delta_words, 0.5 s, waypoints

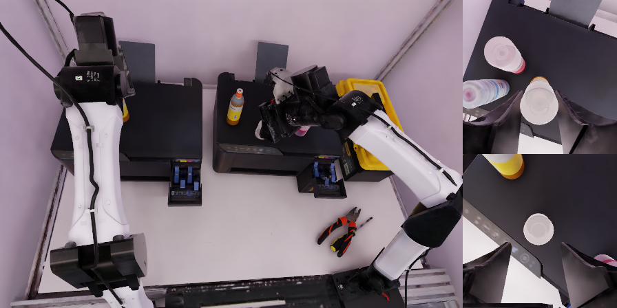R 196 582 428, -43 76 49, 75 0 66, 62. L -202 493 435, -29 62 73, 92 -2 39, 37. Camera 821, 13 86 50, 99 -15 0

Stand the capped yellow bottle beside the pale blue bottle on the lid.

L right 1 down 31 away 5 tipnear 4 tipright 1 close 37
